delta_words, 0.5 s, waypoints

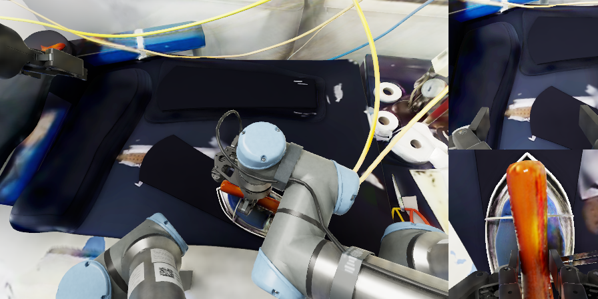R 40 651 178, 0 100 0, 49 0 87, 34. L -330 337 339, 3 87 49, 100 1 -9, 88. Camera 758, -5 89 45, 100 6 0

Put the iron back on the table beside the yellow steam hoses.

R right 40 up 40 away 20 tipaway 0 close 34
